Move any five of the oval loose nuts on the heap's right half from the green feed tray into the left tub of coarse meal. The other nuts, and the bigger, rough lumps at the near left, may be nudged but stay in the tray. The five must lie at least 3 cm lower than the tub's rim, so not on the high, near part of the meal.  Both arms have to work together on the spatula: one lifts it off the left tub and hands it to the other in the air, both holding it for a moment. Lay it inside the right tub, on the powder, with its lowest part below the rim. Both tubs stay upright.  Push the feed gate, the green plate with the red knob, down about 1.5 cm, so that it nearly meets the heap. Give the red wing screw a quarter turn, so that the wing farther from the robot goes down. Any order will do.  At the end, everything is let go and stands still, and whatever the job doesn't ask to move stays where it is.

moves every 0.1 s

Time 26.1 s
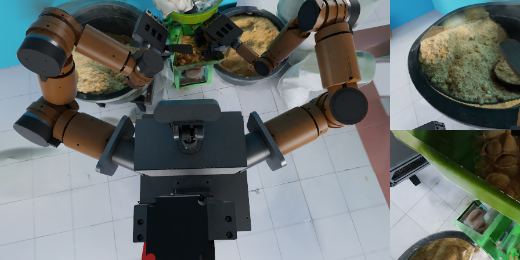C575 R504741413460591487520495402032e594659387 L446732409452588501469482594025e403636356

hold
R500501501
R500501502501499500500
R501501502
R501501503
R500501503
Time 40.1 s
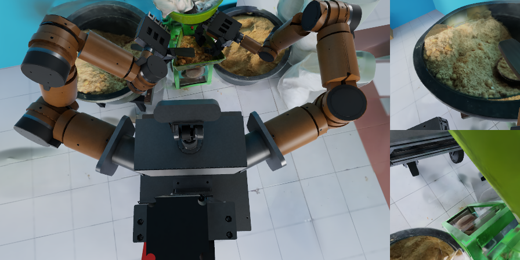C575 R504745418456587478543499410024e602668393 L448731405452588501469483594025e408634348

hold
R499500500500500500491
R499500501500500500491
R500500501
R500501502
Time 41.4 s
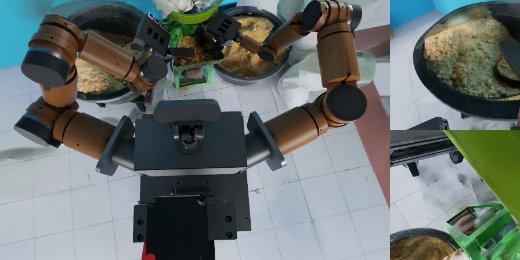C575 R503744418457587478543499410015e602668393 L448731405452588501469483594025e408634348

hold
R500499499
R500499498
R499499498
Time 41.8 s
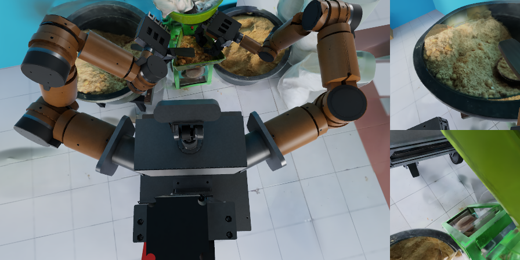C575 R503744417457587478543499410015e602667393 L448731405452588501469483594025e408634348

R499499498
hold
R500500499
R500501498
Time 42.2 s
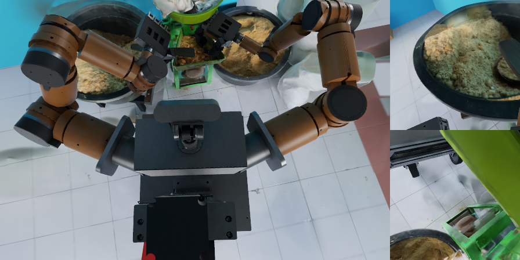C575 R503743416456587478543499410015e602667393 L448731405452588501469483594025e408634348

hold
R500501499500500500507
R500501499500500500507
R500502500
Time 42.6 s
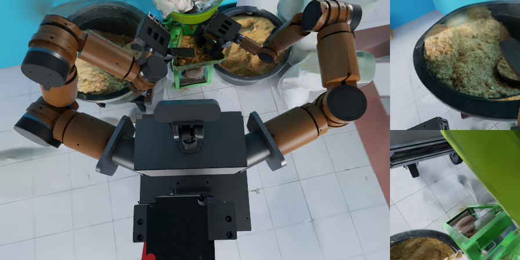C575 R503744416456587478543499410022e601668393 L448731405452588501469483594025e408634348

R500503500
hold
hold
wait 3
R500499500500500500508
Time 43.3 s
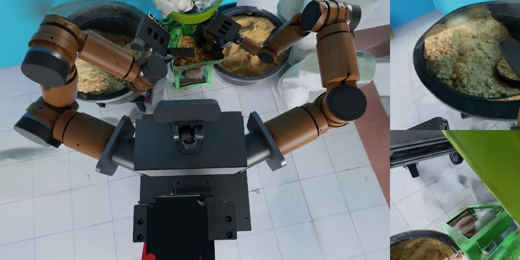C575 R503744416456587478543499410021e601668393 L448731405452588501469483594025e408634348

R500498500500500500508
R501498501
R501498501
R500498501500502500500
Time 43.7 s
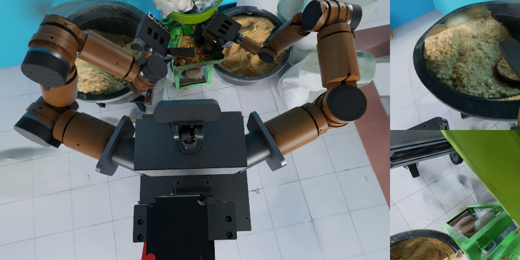C575 R503744416456587478543499410029e601667393 L448731405452588501469483594025e408634348

R500499502500503500500
R501499502500503500500
R501499502501503500500
R500499501501503500500
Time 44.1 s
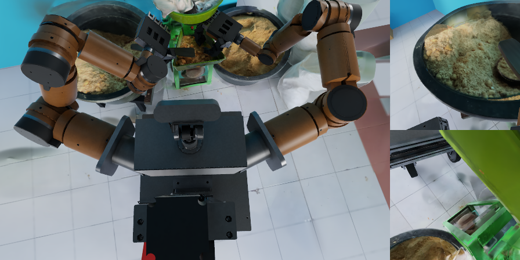C575 R504744417456588481538499408029e601667393 L448731405452588501469483594025e408634348

R500499501
R501500501500502500500
R501500501500503499500
R501500501500502498500
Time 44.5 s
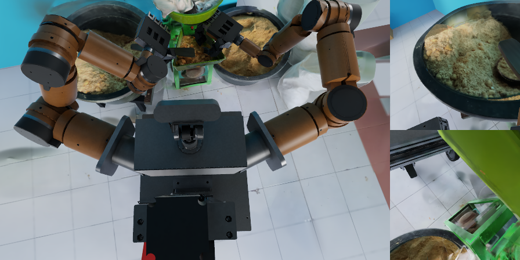C575 R504744418456588483535499406029e601667393 L448731405452588501469483594025e408634348

R501500502501502499500
R501500502501503499500
hold
R500501500501500499500
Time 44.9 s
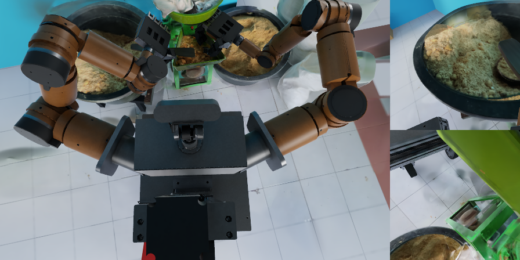C575 R505744418457589485532500405029e601666392 L448731405452588501469483594025e408634348

R500502500501500498500
R500502500501500498500
hold
R500501500500500499500
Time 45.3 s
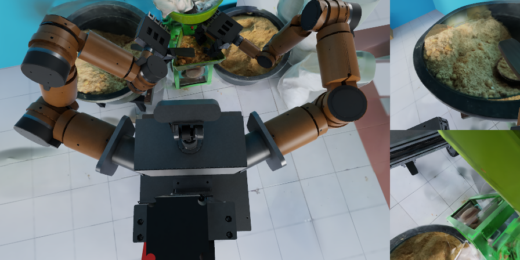C575 R505745418459590486532500405029e600666392 L448731405452588501469483594025e408634348

R500502500500500498500
hold
R500501500
R500502500
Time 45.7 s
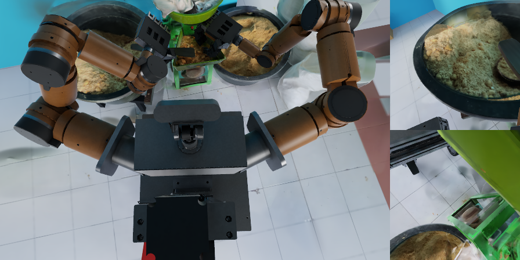C575 R504745418460591486532500405029e600665392 L448731405452588501469483594025e408634348

R500502500
R500500500
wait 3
R500501500500500500494
R500501500500500500494
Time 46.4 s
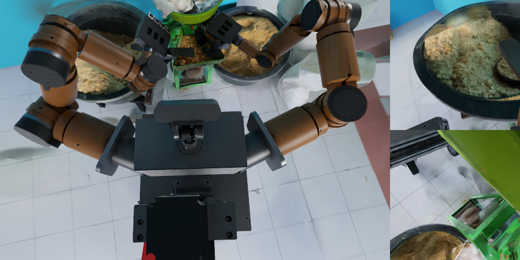C575 R504745418460591486532500405023e600666392 L448731405452588501469483594025e408634348

R500501500
R500502500
hold
R500500500
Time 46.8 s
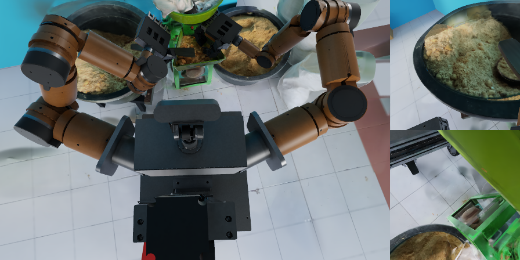C575 R504745418460591486532500405023e600666392 L448731405452588501469483594025e408634348

hold
R500500500
hold
R500500500500500500491
R500500500500500500491
R501501500
hold
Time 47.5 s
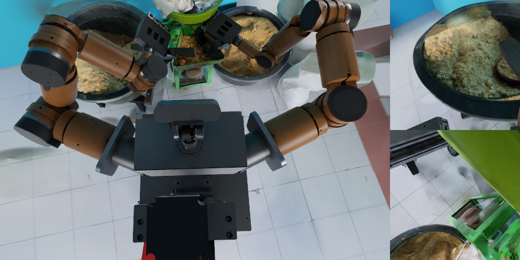C575 R504745418460591486533500405015e599666392 L448731405452588501469483594025e408634348

R500499501501500502500
R500496501501500503500
R501492497501504505500
R501487493502507508500
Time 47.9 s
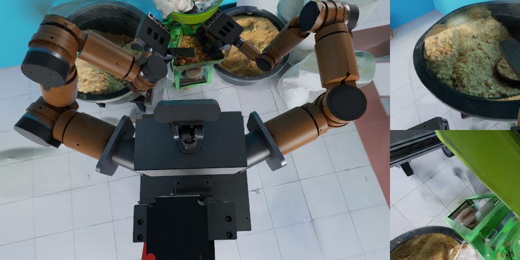C575 R505743417454588490528504404014e599669393 L448731405452588501469483594025e408634348

R499484489502509508500
R498481487502511509500
R496480486502510508500
R493481486501509505500
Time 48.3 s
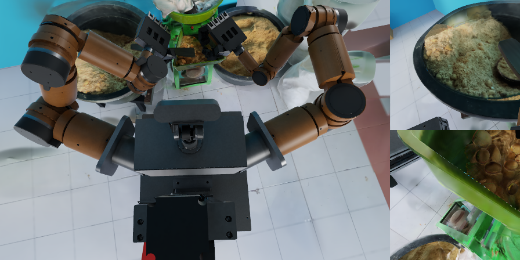C575 R504735413444583500514510401014e595674394 L448731405452588501469483594025e408634348

R488481487501510503500
R484483487500511502500
R480488487498512499500
R477492487497512496500
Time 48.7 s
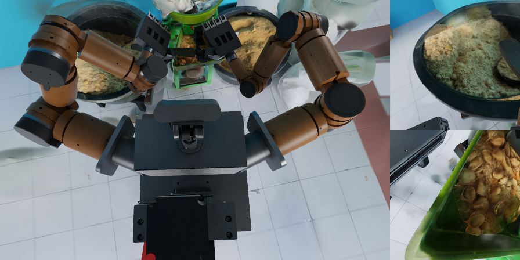C575 R497728408445583512493510401014e582677390 L448731405452588501469483594025e408634348

R479496487495509495500
R482500490495508495500
R490501495498504498500e489505495
R497503498
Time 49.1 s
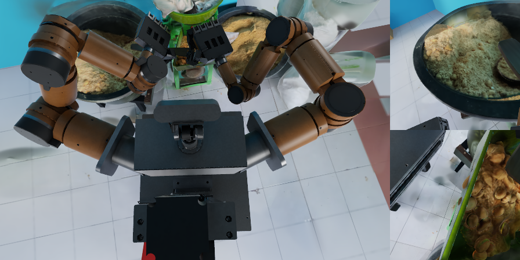C575 R491728404451586513485506401014e574678385 L448731405452588501469483594025e408634348

R500502501499500500514
R500500500500500500515
R501499499
R500499499
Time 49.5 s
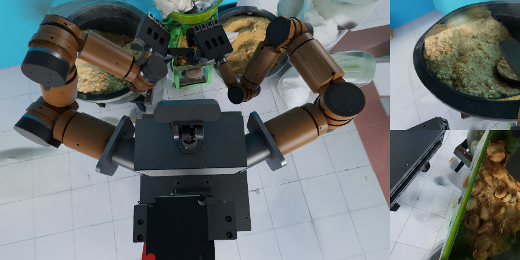C575 R491728404451586513484506401029e575678386 L448731405452588501469483594025e408634348

hold
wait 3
R505498502500498504500
R509497503501496508500
R516502508501492509500
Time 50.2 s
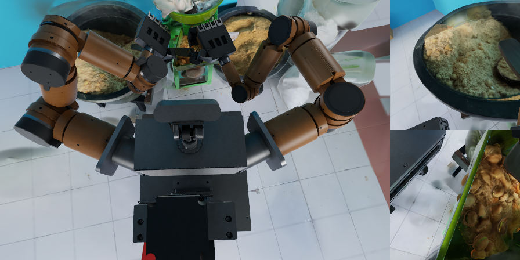C575 R493727405442581510490505401028e579679388 L448731405452588501469483594025e408634348

R520505511500488510500
R520511514499488506500
R517516514499488502500
R514517514500488499500
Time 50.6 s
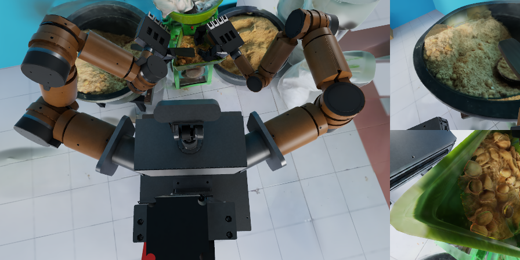C575 R500731409435576497508502400028e592679394 L448731405452588501469483594025e408634348

R512518514501488496500
R510518514501488494500
R508518514500488491500
R506513512501491491500
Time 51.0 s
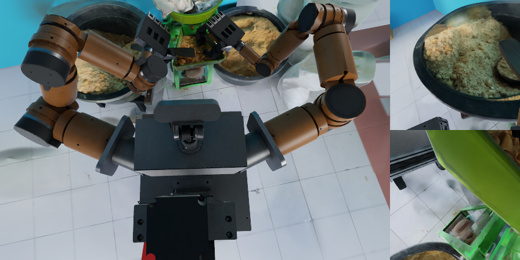C575 R503740414444581484528500404029e601673395 L448731405452588501469483594025e408634348

R504509511501493493500
R501505505500496497500
R501500502
hold
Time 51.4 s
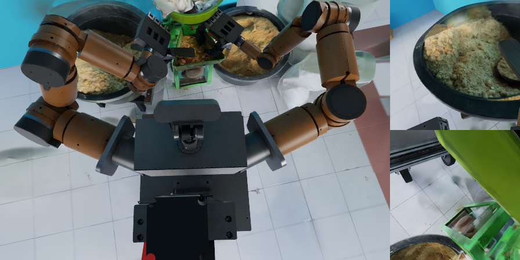C575 R504742417450585482534499406028e602670394 L448731405452588501469483594025e408634349

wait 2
R500499497498505500500 L496500505500499500500
R499497494495510500500 L493500509499497500500
R497496493496515499500 L489500512500495500500
R497496494499519497500 L487499515501493499500
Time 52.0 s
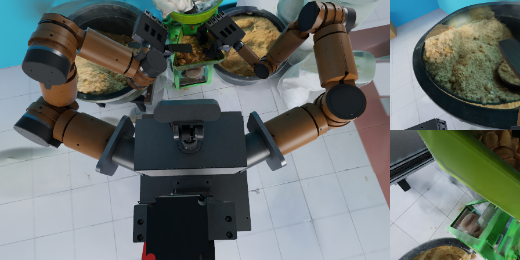C575 R504741416449585489514496401028e598671393 L444731409453588498464482592025e406634350

R496497494501519494500 L487499516500493500500
R495498496502519491500 L487499516500494500500
R495498495501518489500 L486499517500495499500
R496498493500517488500 L485500518500495500500
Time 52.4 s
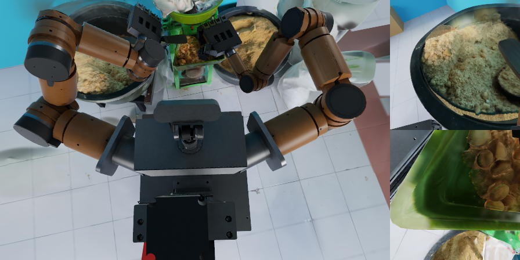C575 R504740415463593506483500401028e584672389 L438730417453588494456482588025e404635354

R498498490497515488500 L488500516500496500500
R499499486494513487500 L491500513e490503513
R499499489493509489500 L495500506e493503511
R498500491494506492500
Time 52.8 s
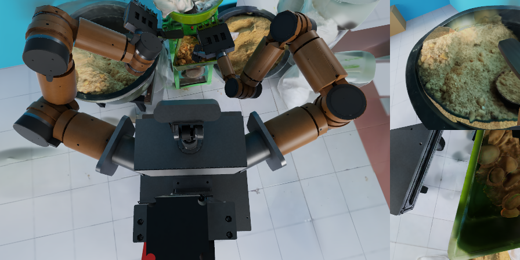C575 R505741411483598504465498406028e575669383 L435730421454588493453483587025e401636357

R499499496497503496500
R498499499
hold
hold
